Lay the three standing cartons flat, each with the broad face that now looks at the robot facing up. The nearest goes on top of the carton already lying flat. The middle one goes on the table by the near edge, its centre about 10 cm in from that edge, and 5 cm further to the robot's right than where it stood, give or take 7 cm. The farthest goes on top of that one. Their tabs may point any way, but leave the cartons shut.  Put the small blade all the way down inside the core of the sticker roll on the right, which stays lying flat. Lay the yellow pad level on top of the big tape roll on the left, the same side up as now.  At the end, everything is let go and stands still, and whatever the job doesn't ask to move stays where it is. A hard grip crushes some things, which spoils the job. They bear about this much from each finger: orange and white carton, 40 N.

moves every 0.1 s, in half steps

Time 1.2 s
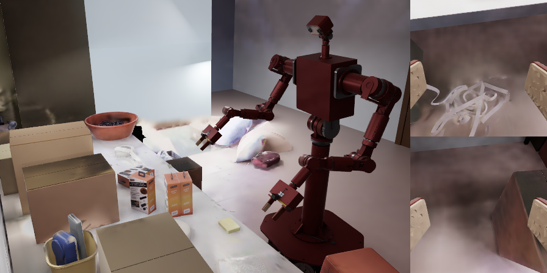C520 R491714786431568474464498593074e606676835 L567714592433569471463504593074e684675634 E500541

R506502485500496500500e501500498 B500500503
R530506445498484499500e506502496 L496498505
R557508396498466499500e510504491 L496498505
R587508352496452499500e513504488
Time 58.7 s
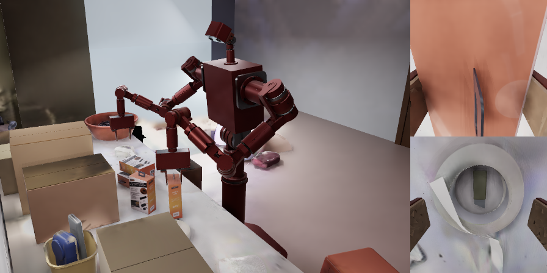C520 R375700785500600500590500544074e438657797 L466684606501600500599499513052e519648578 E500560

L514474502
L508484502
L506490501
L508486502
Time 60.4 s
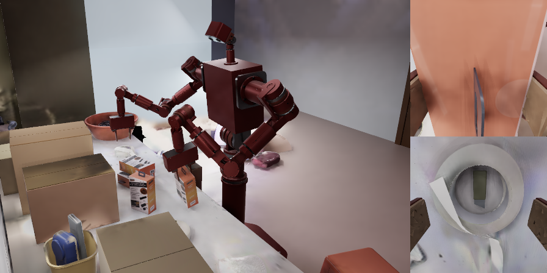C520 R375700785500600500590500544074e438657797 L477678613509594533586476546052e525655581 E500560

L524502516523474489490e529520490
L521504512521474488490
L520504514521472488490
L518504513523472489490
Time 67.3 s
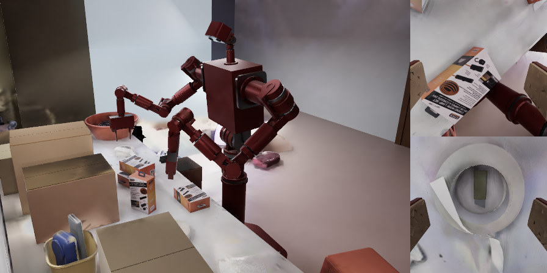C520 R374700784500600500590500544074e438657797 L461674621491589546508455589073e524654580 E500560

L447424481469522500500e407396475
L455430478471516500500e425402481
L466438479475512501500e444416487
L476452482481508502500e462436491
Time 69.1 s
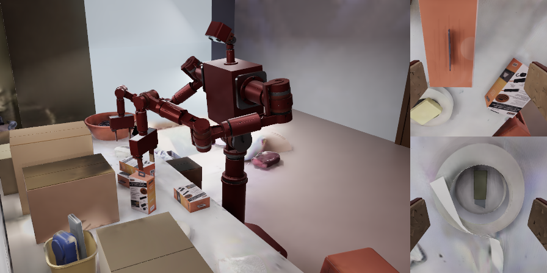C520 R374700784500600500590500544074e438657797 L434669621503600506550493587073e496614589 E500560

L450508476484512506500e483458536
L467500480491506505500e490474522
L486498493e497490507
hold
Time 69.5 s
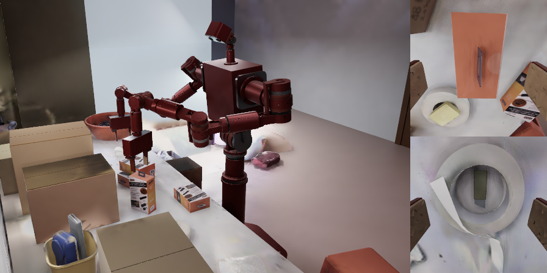C520 R374700784500600500590500544074e438657797 L428670618500600501553499585073e494609593 E500560

hold
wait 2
L502512501
L504522500500502500500
L504528500
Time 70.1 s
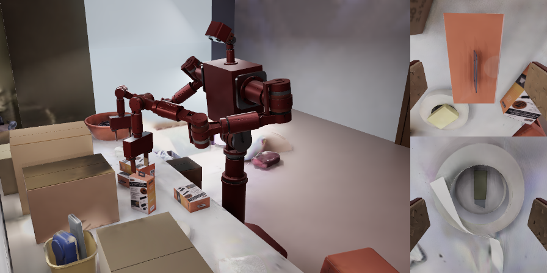C520 R374700784500600500590500544074e438657797 L428673618500600501554499584073e494611593 E500560

L504530500500502500500
L504528500
L503528499e503502495
L500528500e500498496
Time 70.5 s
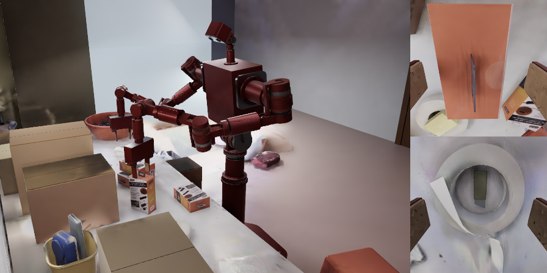C520 R374700784500600500590500544074e438657797 L429679618500600501555499583073e495613592 E500560

L500526500
L500524500
L500524500
L500524500
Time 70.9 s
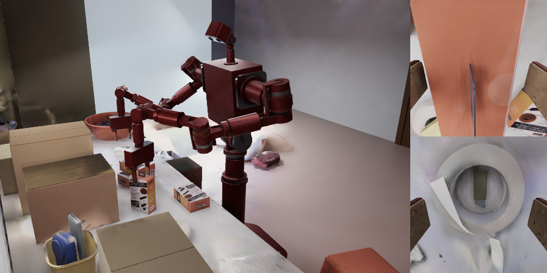C520 R374700784500600500590500544074e438657797 L429683618500600501555499584073e495615592 E500560

L500516500
L500510500
L500510500
L501508498498502499469e497492496
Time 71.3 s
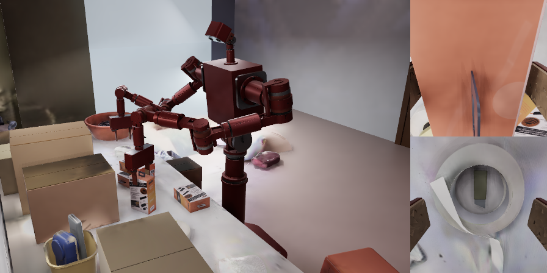C520 R374700784500600500590500544074e438657797 L429686618500600501555499583064e495616592 E500560

L500502500498502499469e498488495
L500498500500500500489
L500500500500500500490
L501500498500500500490
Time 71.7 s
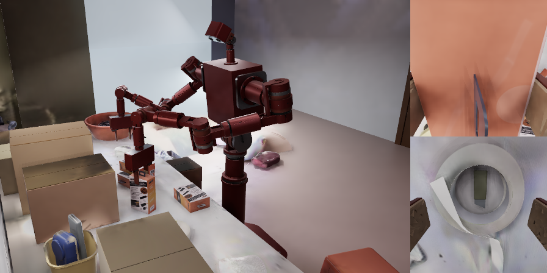C520 R374700784500600500590500544074e438657797 L429686618501600500556500583053e495614592 E500560

L500500500500500500490
L502492505
L505482509
L506476510
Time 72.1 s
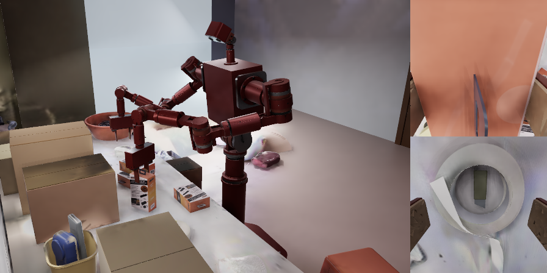C520 R374700784500600500590500544074e438657797 L429685619500600500556500583053e495614592 E500560

L508476511
L508476511
L504484506
L503488504
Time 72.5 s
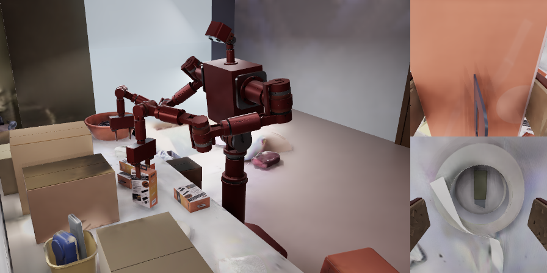C520 R374700784500600500590500544074e438657797 L431680622500600500556500583053e495612591 E500560

L505486504e499482488
L503490504e498484490
L500496500
hold
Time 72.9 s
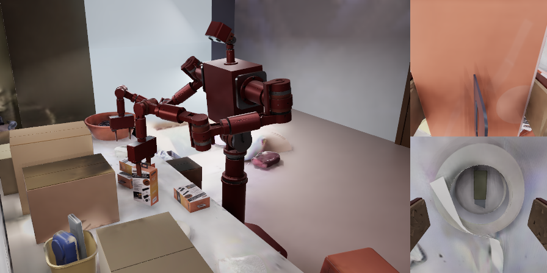C520 R374700784500600500590500544074e438657797 L432678622501600500556499583053e495610589 E500560

hold
L509496500509494500490
L518492500518488500490
L521488497520486501490
L523488498522486500490
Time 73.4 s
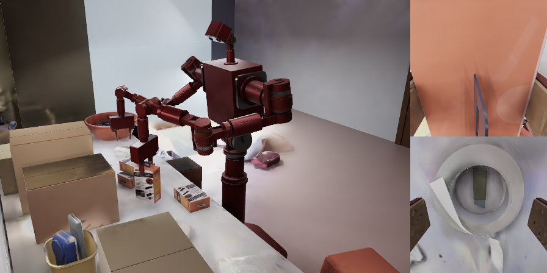C520 R375700785500600500590500544074e438657797 L435676622500599512549490587053e498612581 E500560

L522490500521488499490
L522490500521486499490
L524488501522484500490
L523490498520486501490
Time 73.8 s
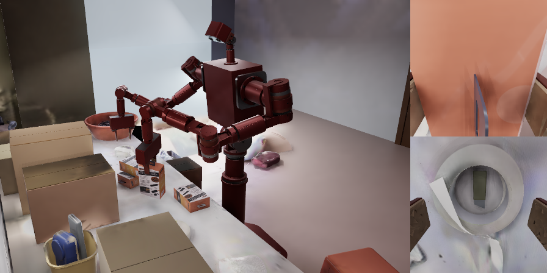C520 R375700785500600500590500544074e438657797 L440674622498596527539476589053e503617571 E500560

L523490498520488501490
L524490500522486500490
L521490499519486498490
L522490500519488498490
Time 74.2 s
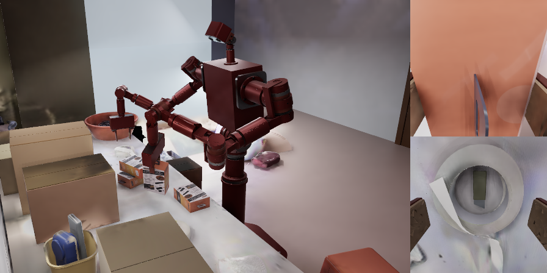C520 R375700785500600500590500544074e438657797 L444672622496592539531464588053e509622564 E500560

L526490501522486500490
L522494500520488501490
L523494498520488501490
L527494500522486500490
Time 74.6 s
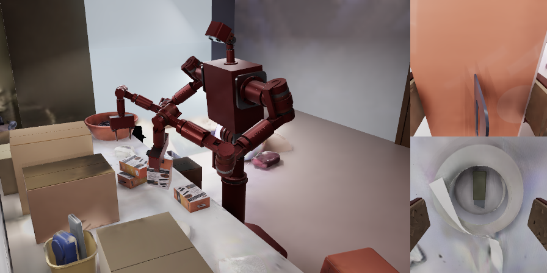C520 R375700785500600500590500544074e438657797 L449670623491584554523449583053e519629557 E500560

L523498498519488498490
L523500498517488497490
L527500500521486499490
L522500500518488500490
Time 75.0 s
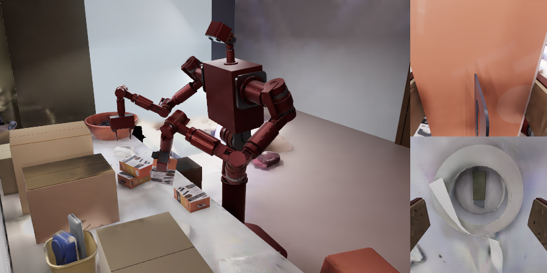C520 R375700785500600500590500544074e438657797 L454670622486576564514438577053e528636553 E500560

L523502498516488499490
L527502500518488500490
L525506499516490499490
L525506499516490499490
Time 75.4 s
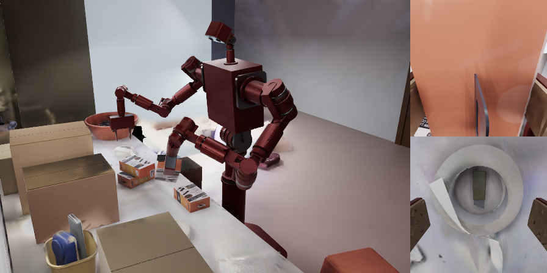C520 R375700785500600500590500544074e438657797 L459670622481568571508429570053e538641550 E500560

L527508500518488500490
L525510499516488499490
L525510499514490498490
L525510499515490501490
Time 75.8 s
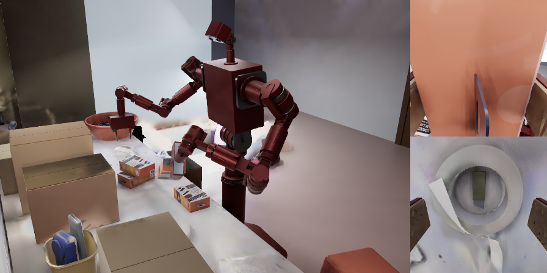C520 R375700785500600500590500544074e438657797 L464672622475559577503421562052e549647549 E500560

L527512500515490501490
L516508499509494500490
L516510499509496500490
L521512499512492499490
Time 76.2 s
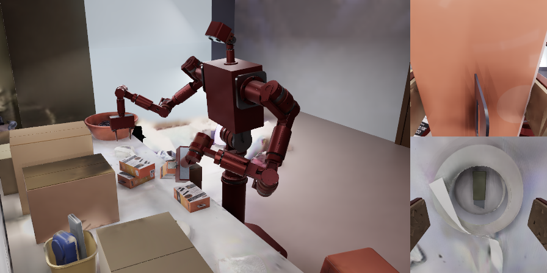C520 R375700785500600500590500544074e438657797 L468673622471554579501417556052e556650550 E500560

L525516499512490497490
L518510500509494500490
L518510500509496500490
L521514499511494501490
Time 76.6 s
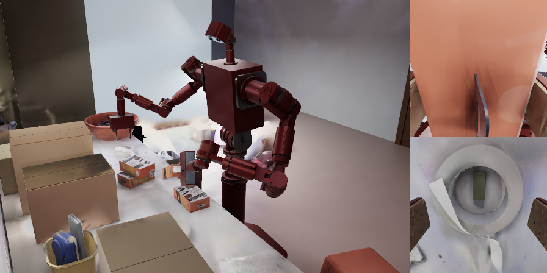C520 R375700785500600500590500544074e438657797 L472677622467547582497413549052e566653551 E500560

L524516500512492499490
L520514501510492498490
L519514498509494500490
L521514499511494501490
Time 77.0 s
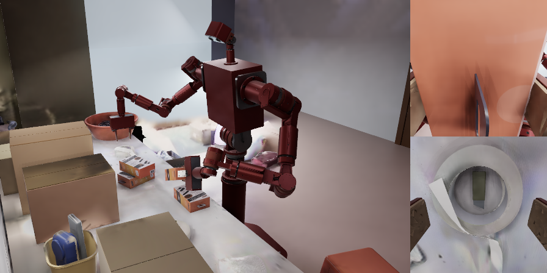C520 R375700785500600500590500544074e438657797 L477679622463541584495409542052e574656553 E500560

L522516500513492500490
L520514501512492499490
L521514499510494498490
L523516498510494498490
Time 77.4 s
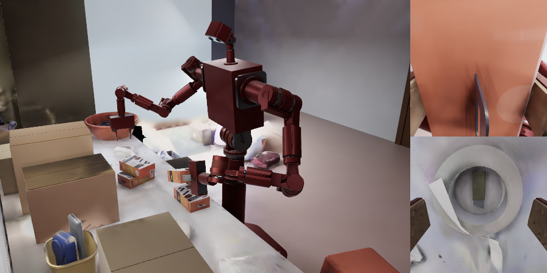C520 R375700785500600500590500544074e438657797 L481682622459534585493406534052e582658555 E500560

L523516498512492499490
L518512500509492500490
L518512500510494498490
L521516499512494499490
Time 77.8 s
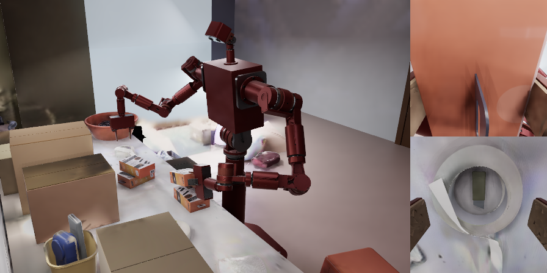C520 R375700785500600500590500544074e438657797 L485686621455528584491404527052e589659558 E500560

L523518498512492499490
L518512500509494500490
L515512501509496500490
L515518501509494500490
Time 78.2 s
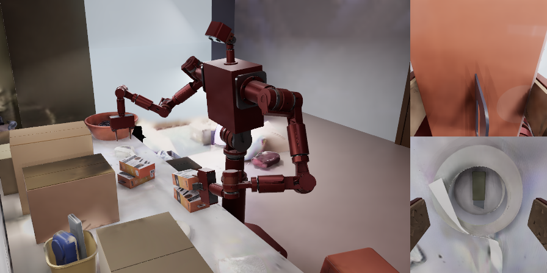C520 R375700785500600500590500544074e438657797 L488688620451523584490403521052e594660561 E500560

L511514501505496498490
L506510501
L503514499
L502514501
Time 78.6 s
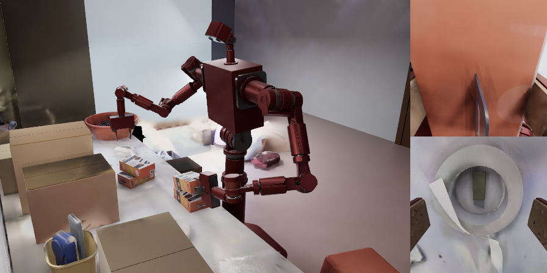C520 R375700785500600500590500544074e438657797 L490692620450522584489402519052e596661563 E500560

L499510502
L500506500496500498507
L500504500491500496500
L500506500485500490514
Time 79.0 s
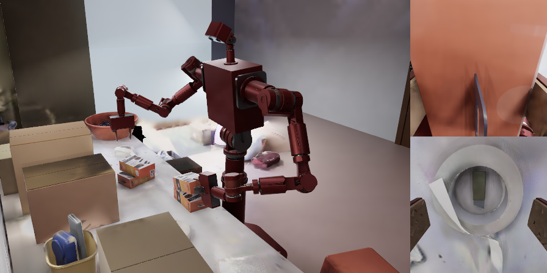C520 R375700785500600500590500544074e438657797 L490693621450527583486404522057e595660562 E500560

L501510498479500488506
L501508498478500490508
L501508498480500491508
L506506487486500493507
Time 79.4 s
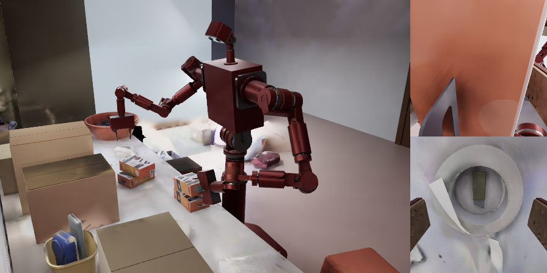C520 R375700785500600500590500544074e438657797 L490695620453542578478409535071e595656557 E500560

L513504477491500496500
L510502483
L510500483
L513500477
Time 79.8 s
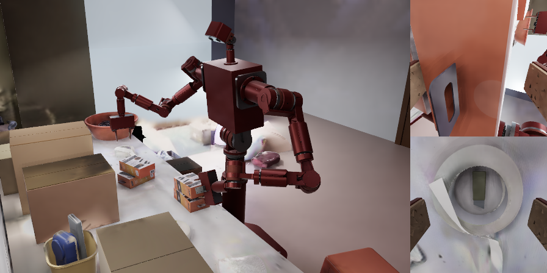C520 R375700785500600500590500544074e438657797 L492695616454545577477411538073e596654555 E500560

L516500476
L512500479
L510492483498500499500
L510484483
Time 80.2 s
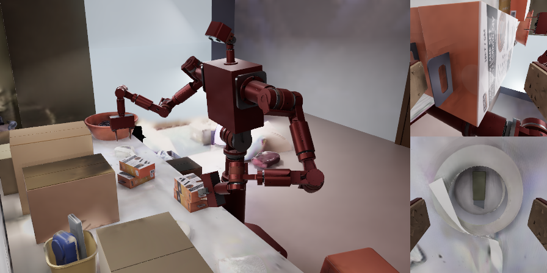C520 R375700785500600500590500544074e438657797 L494695612454545576476411539073e599652553 E500560

L510480483496502498500
L508476488
L504474491496500498500
L506474492
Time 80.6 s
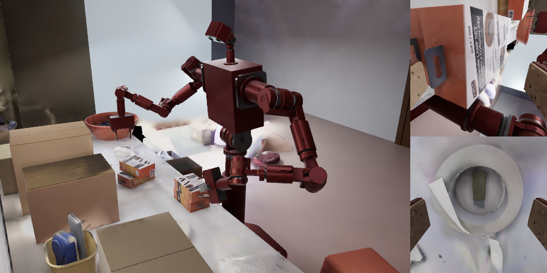C520 R375700785500600500590500544074e438657797 L496690610455547576475412540073e600649551 E500560

L503478493496500500500
L503478495
L503476493496500498500
L502486496
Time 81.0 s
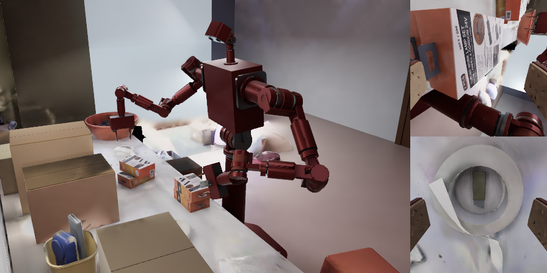C520 R375700785500600500590500544074e438657797 L497685608455550574474413542073e601646548 E500560

L501496498
hold
hold
hold
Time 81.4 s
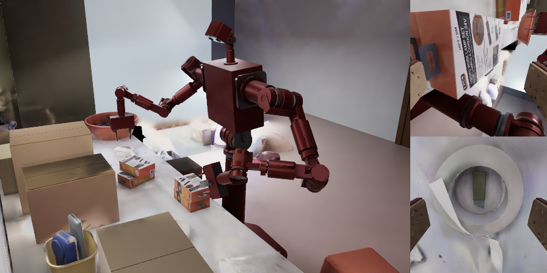C520 R375700785500600500590500544074e438657797 L497685608455550574474413543073e601645548 E500560

hold
hold
hold
hold
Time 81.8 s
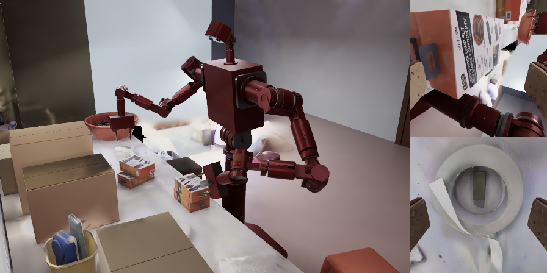C520 R375700785500600500590500544074e438657797 L497685608455550574474413543073e601645548 E500560

hold
hold
hold
hold
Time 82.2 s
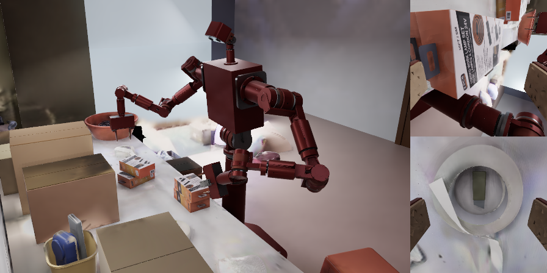C520 R375700785500600500590500544074e438657797 L497685608455550574474413543073e601645548 E500560

done
